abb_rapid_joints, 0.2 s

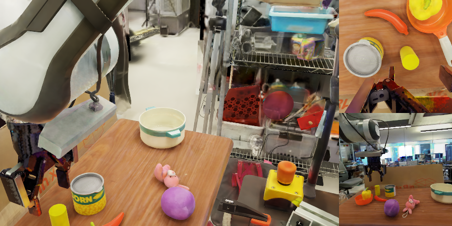R joints 13 29 -5 -109 4 138 5, 625 94 92, -1 2 -100, 0 100 2, 70. Camera 270 411 494, 34 -81 -48, -92 -39 0
MoveAbsJ [13.0,29.2,-5.1,-108.8,4.4,137.8,5.1], vmax, fine, tool0;
g_MoveTo 69.8;

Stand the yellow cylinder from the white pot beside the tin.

MoveAbsJ [13.7,25.0,-5.9,-109.5,2.8,134.3,6.2], vmax, fine, tool0;
g_MoveTo 88.1;
